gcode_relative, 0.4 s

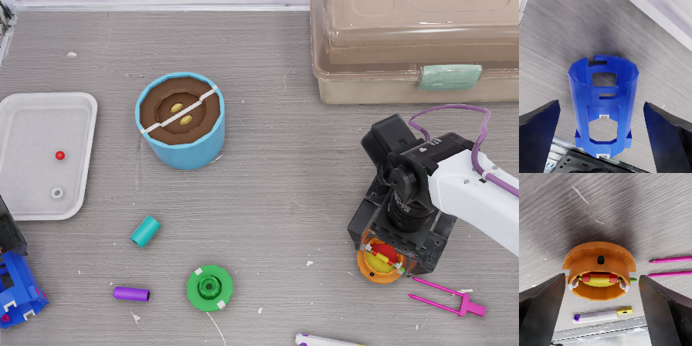R 249 -149 34, 1 -2 -100, -48 -88 1, 79. L 217 447 69, 21 15 -97, 56 -83 -1, 89. Camera 0 8 856, 42 4 -90, 2 -100 -4

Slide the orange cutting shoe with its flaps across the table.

T1 G91 G1 X-1.0 Y-1.0 Z-0.6 A0.1 B0.0 C-0.8 S79.7
T2 G91 G1 X0.0 Y0.0 Z0.0 A0.0 B0.0 C0.0 S89.8
